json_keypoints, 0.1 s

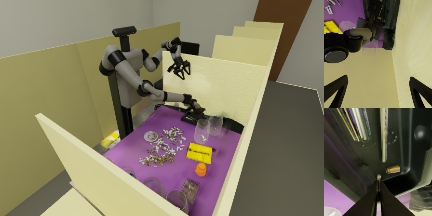R 518 150 31, 31 16 -94, 24 94 24, 4. L 360 172 343, 57 3 -82, -2 100 3, 89. Camera 785 -761 769, -46 69 -56, 83 56 0
{"right": {"points": [481.5, 131.0, 143.6, 515.5, 138.9, 28.2, 521.3, 161.2, 33.9]}, "left": {"points": [291.0, 168.8, 441.4, 358.8, 226.8, 344.4, 360.5, 118.1, 341.6]}}

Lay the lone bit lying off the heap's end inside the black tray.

{"right": {"points": [479.0, 133.2, 139.4, 511.3, 134.6, 22.3, 520.3, 171.1, 31.6]}}
